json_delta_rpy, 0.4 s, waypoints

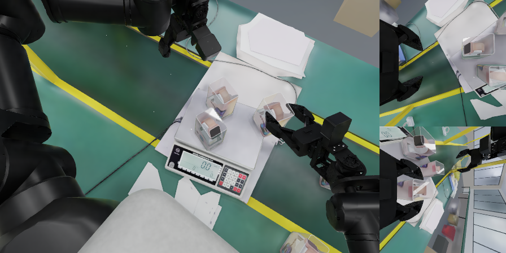R 550 114 241, 25 87 -42, 96 -27 1, 67. L 430 447 273, 1 21 -98, -99 11 1, 84. Camera 154 34 884, 22 29 -93, 80 -61 0

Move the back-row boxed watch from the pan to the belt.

{"right": {"position": {"x": 16.4, "y": -48.6, "z": -3.5}, "rotation": {"roll": 0.0, "pitch": 0.3, "yaw": -10.8}, "grip": 0.57}, "left": {"position": {"x": 0.0, "y": -0.2, "z": 0.0}, "rotation": {"roll": -0.1, "pitch": -0.1, "yaw": 0.0}, "grip": 0.90}}
